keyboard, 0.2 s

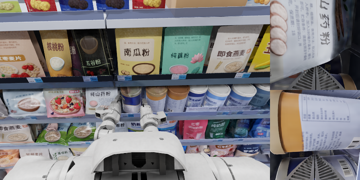R 38 683 693, -9 17 98, 2 98 -17, 0. L -114 683 728, 13 17 98, 2 -98 17, 0. Camera 795, -1 65 76, 100 2 0

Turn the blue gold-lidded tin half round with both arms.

R> w16 L> a1 f1 s10
